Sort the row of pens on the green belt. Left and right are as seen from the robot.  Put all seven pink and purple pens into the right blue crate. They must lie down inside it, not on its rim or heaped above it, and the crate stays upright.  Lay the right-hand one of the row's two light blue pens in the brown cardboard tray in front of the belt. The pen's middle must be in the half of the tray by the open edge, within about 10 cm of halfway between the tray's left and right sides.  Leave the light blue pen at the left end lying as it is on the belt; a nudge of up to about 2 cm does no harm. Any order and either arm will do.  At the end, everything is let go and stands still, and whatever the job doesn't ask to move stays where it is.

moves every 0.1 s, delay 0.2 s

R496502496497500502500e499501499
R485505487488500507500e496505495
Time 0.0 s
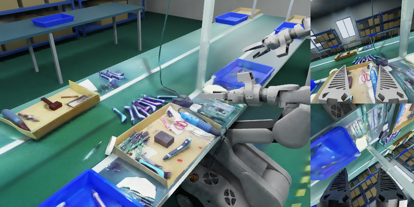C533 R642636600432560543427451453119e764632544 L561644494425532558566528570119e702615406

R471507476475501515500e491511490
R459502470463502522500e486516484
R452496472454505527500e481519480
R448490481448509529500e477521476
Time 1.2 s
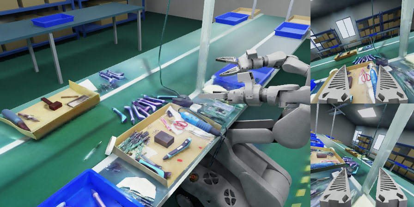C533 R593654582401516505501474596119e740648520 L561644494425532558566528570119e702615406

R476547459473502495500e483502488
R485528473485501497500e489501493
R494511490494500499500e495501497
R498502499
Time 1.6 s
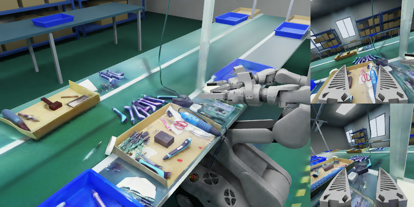C533 R581677565403523502506520598119e732649513 L561644494425532558566528570119e702615406

hold
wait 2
R496499502e497501502
R485500507498502499500e489504508
R470500513497505499500e479508516
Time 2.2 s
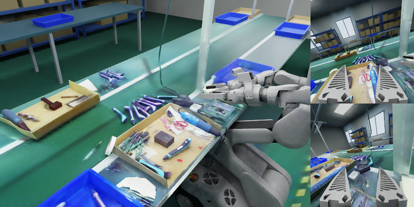C533 R580678564403523501506524597119e730650514 L561644494425532558566528570119e702615406

R457500518496506498500e468510525
R449501522497505496500e459510533
R444501524498505494500e451508539
R443500525500506492500e447503542
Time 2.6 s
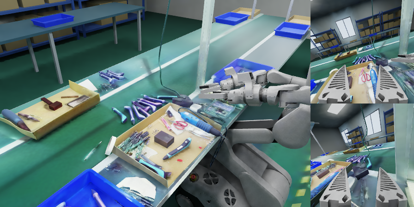C533 R567680569404527506514529595119e721652520 L561644494425532558566528570119e702615406

R446499527503505490500e445497545
R452497530506505488500e444491546
R460495535509505487500e446486544
R469491537511505487500e451481541
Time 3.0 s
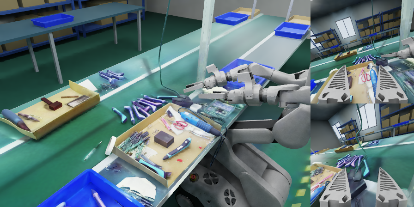C533 R546683578409540513525527593119e701653536 L561644494425532558566528570119e702615406

R477487539512505488500e458479536
R484484538511504490500e465480530
R491485531509503493500e475483522
R495490520506502496500e486489514
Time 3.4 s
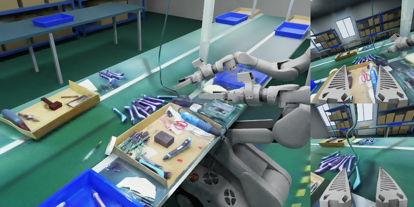C533 R536681591419553525535508593119e684647551 L561644494425532558566528570119e702615406

R498495509503501498500e494495506
R500498503
hold
hold
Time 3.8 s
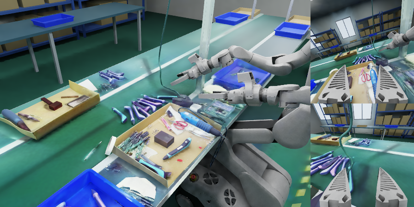C533 R534678598423556531538500593119e678643556 L561644494425532558566528570119e702615406

hold
R502505502500501501500
R504510505500503501500
R506515506501503501500
R506516506502503502500
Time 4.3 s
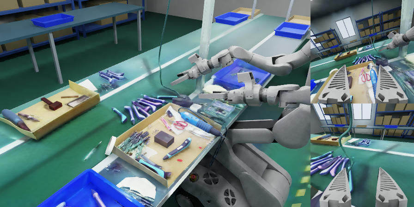C533 R534678598423555532539500592119e678643556 L561644494425532558566528570119e702615406

R505516505501502502500
R505517504501501502500
R503517503
R502518501501499501500
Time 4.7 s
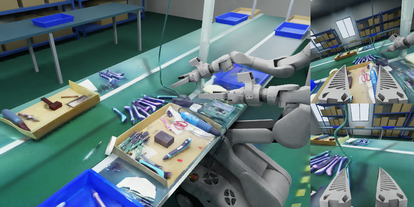C533 R535684599422553535541500591119e682645554 L561644494425532558566528570119e702615406

R499516500501497502500
R499515500502497502500
R497514499502496501500
R495514497501495501500
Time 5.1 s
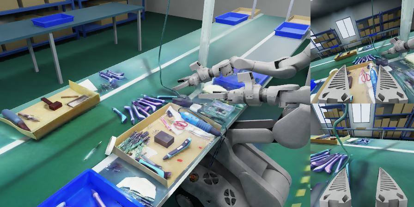C533 R535689599420550533539501592119e684646554 L561644494425532558566528570119e702615406

R493510500501495501500
R492506500501495501500
R494503502501496501500
R494502502501497501500
